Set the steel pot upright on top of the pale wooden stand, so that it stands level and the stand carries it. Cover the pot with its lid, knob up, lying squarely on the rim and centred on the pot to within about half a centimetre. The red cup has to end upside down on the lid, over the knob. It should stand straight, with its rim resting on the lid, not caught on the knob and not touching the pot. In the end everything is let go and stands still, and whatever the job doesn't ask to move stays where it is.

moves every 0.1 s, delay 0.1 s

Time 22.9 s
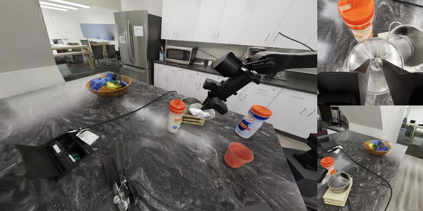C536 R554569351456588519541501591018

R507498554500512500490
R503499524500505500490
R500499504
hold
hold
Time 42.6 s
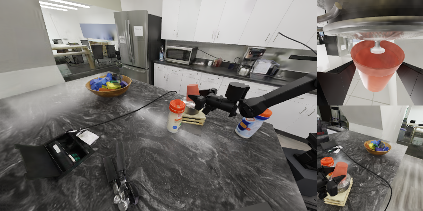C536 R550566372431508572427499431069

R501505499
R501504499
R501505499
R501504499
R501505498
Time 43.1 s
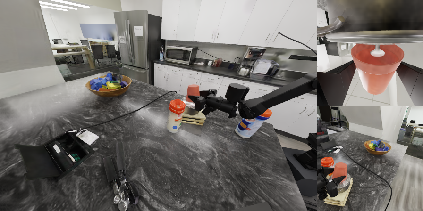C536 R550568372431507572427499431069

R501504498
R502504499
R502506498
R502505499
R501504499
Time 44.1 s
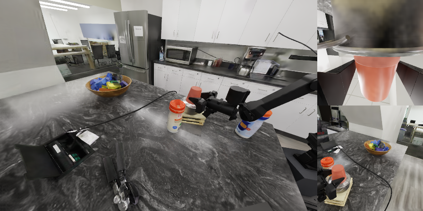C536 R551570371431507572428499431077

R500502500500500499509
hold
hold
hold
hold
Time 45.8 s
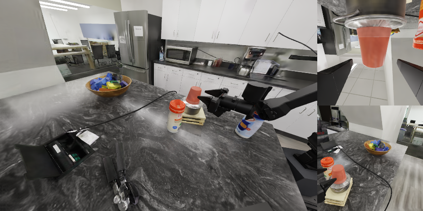C536 R562559360428507569431499427086

R510495492
R502499498
hold
hold
hold
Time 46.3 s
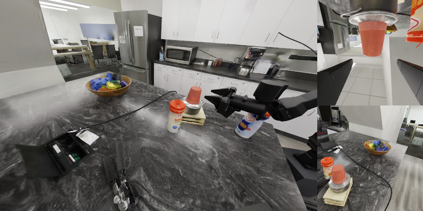C536 R564558357427507568432499427086

hold
hold
hold
hold
hold
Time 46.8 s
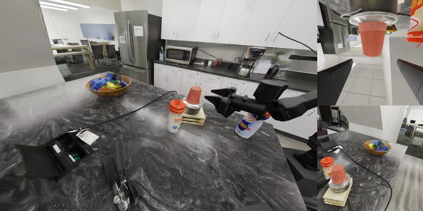C536 R564558357427507568432499427086

hold
hold
hold
hold
hold
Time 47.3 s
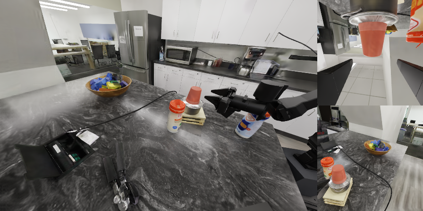C536 R564558357427507568432499427086

done
